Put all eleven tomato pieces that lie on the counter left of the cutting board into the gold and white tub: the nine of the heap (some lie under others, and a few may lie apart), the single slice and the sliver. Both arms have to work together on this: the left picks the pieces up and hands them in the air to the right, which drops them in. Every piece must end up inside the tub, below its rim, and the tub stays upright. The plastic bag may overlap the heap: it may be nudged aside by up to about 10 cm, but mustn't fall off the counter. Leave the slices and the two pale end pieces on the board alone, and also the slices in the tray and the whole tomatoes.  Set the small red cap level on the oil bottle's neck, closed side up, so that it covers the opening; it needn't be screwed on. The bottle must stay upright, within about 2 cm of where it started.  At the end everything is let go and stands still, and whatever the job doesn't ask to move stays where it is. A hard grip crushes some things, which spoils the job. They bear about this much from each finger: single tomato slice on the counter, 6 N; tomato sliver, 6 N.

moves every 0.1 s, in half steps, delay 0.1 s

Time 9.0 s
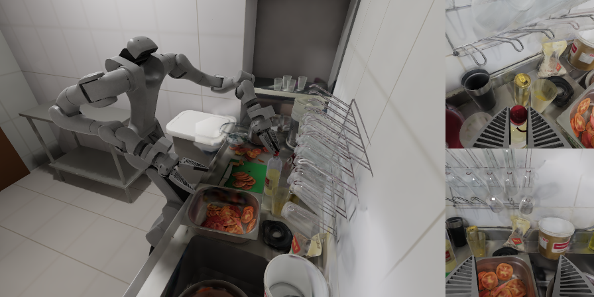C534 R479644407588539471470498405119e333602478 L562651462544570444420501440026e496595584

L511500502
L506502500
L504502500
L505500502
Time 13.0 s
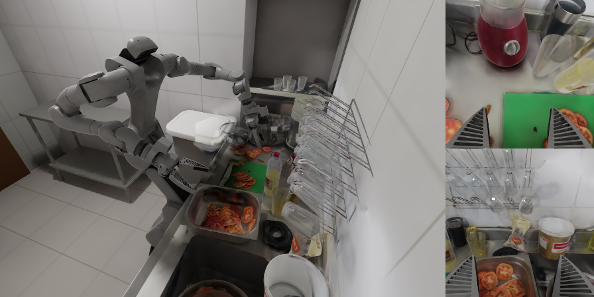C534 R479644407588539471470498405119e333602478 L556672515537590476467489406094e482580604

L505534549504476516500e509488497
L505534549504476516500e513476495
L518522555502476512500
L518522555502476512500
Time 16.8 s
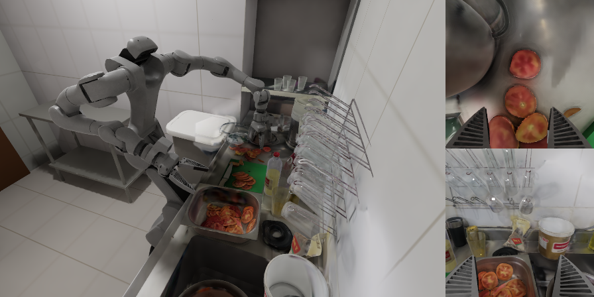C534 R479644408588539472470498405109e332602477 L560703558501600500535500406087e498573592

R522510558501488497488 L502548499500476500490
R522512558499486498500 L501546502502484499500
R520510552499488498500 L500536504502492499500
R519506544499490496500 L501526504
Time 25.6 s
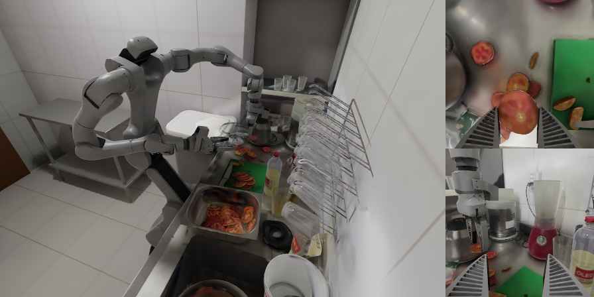C534 R511659499588526540541501409086e351629460 L545681547501600500464500407060e496556594

R527502556500486496500 L475458479500540500500e497468499
R527500556500488496500 L473458480498540501500e497464497
R527500556500488496500 L486446473497540497500
R526500559502486493500 L479450473499540498500
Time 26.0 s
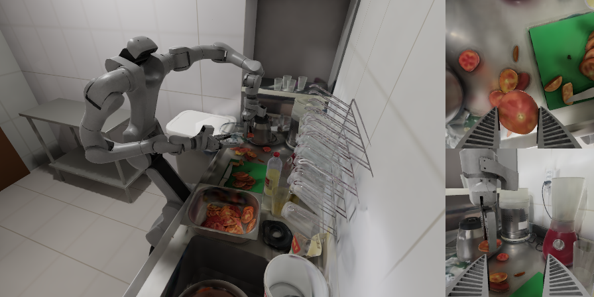C534 R515662511584524548550500413086e359634460 L539673543500600499439500420060e496551594

R528500558502486493500 L475458479500538500500
R525500557500486496500 L477464483500534500500
R517494534501492497500 L497464482499520498500
R516494526501494497500 L510474486499506496500
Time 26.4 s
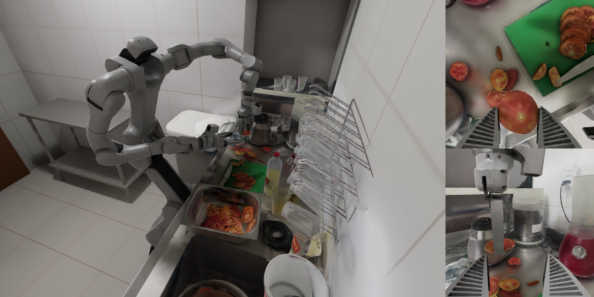C534 R519663522580522556558499418086e367638460 L534667540500600499422499437060e495545593

R513500534501492497500 L506492498
R514498533503492497500 Le499476492
R512494526503494497500 Le500472489
R510492522 L517482487
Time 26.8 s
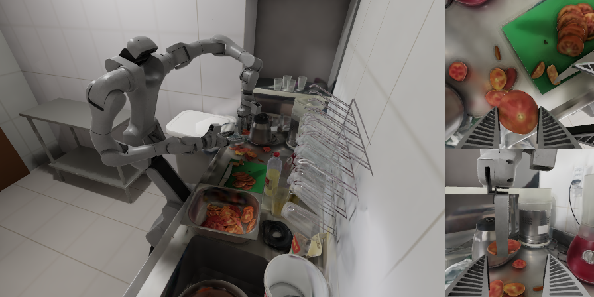C534 R522665528577522560561499421086e372639460 L533666540499600500422499438060e495542592

R508492521501496497500 L503496497
R506492517 L495504504
R507492512501496497500 L494502502e500472487
R507494512 Le501466485
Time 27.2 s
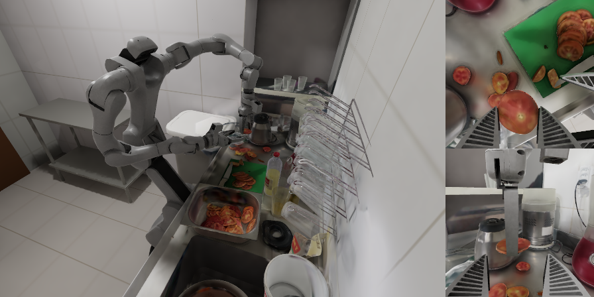C534 R523665531576521562563499422086e374640461 L533666540500600500422499438060e495540591

R507494512 L520486490
R505492513503496497500 L503500503
R505492509 L494506507
R502492506 L494504507e500476487
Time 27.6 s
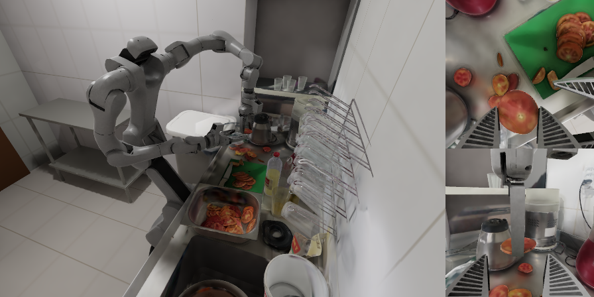C534 R523665533575520563565498424086e376640461 L535665539501600499421500438060e495537590

R501492504 Le500476487
R501492502 L512490493
R501492502
R501490502 L496506506
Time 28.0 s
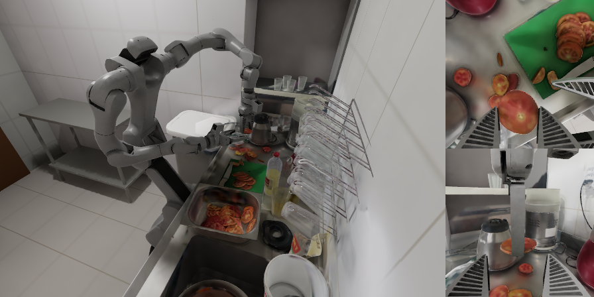C534 R524666533575520563565498424086e377640461 L535664539501600499421500438060e495534589

R501492502 L495504504
R501494502
R500496500
hold
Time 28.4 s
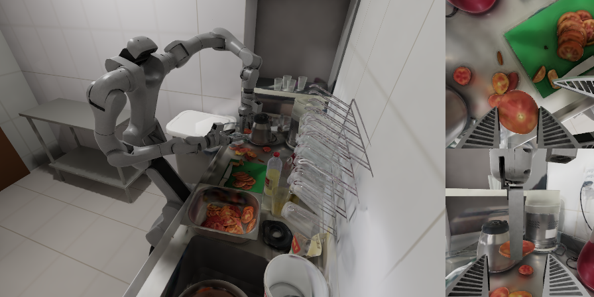C534 R524665534575519564565498424086e377640461 L535665539501600499421500438060e495534588

hold
hold
R516502513498500501494
R533504526498500501494
R539508530
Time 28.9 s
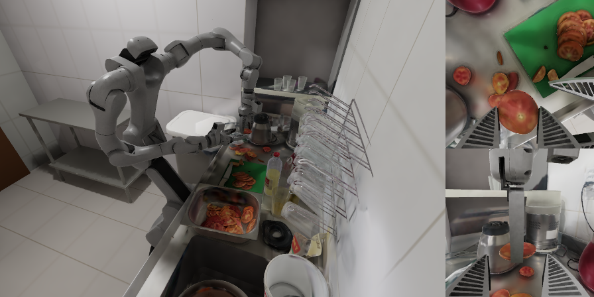C534 R526664536575519564565499424082e379640462 L535665539501600499421500438060e495534588

R538508528 Le501476485
R532506524 Le499472481
R529506521 L515490494
R523504515 L504502505
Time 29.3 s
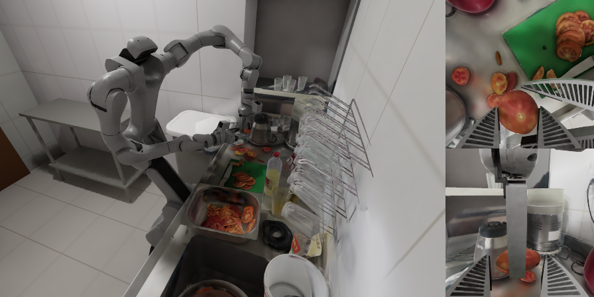C534 R532666541574520564565499424080e386640465 L535665538501600499421500438060e495531586

R517502511 L497506510
R508502505497500497483 L496502506e501478485
R503500503497500497483 Le501478485
R506498498499502498493 L503494497
